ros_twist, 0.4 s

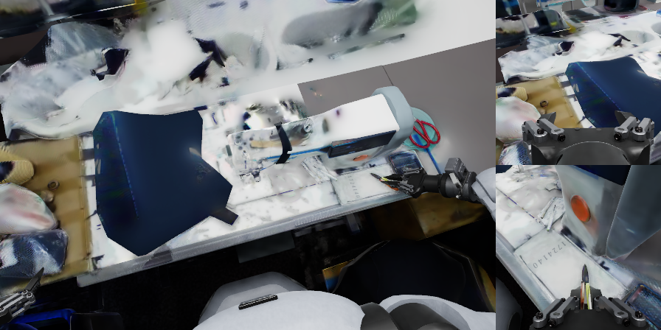R 330 -491 17, 47 47 -75, 71 -71 0, 14. L 300 462 257, 77 -28 -57, -36 -93 -3, 90. Camera 130 10 966, 35 -10 -93, -26 -97 0

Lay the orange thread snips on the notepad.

right_twist: {linear: {x: 0.002, y: -0.001, z: 0.013}, angular: {x: 0.00, y: 0.00, z: 0.00}}
right_gripper: {position: 0.026}
left_twist: {linear: {x: 0.000, y: 0.000, z: 0.000}, angular: {x: 0.00, y: 0.00, z: 0.00}}
left_gripper: {position: 0.090}
